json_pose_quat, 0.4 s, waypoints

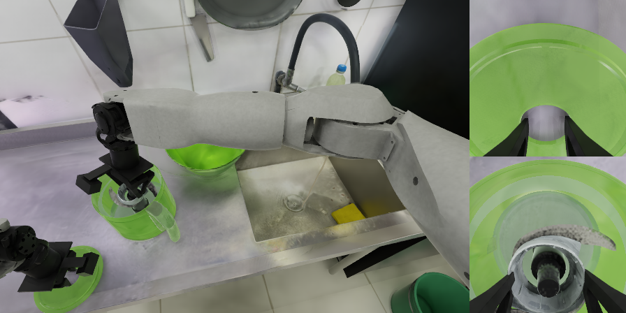R 515 238 139, -18 19 -96, 71 70 0, 59. L 369 419 14, -8 0 -100, -98 17 8, 31. Base. Head -12 52. Camera 172 47 652, 60 -13 -79, -20 -98 1
{"right": {"position": [0.515, 0.238, 0.139], "rotation": [0.122, -0.381, -0.915, -0.053], "gripper": 0.059}, "left": {"position": [0.369, 0.419, 0.014], "rotation": [0.028, 0.643, -0.765, -0.026], "gripper": 0.031}, "base": [0.000, 0.000, 0.000], "head": [-0.210, 0.907]}

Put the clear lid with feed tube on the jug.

{"right": {"position": [0.515, 0.239, 0.131], "rotation": [0.123, -0.383, -0.914, -0.054], "gripper": 0.055}, "left": {"rotation": [0.029, 0.643, -0.765, -0.027], "gripper": 0.047}, "head": [-0.212, 0.907]}
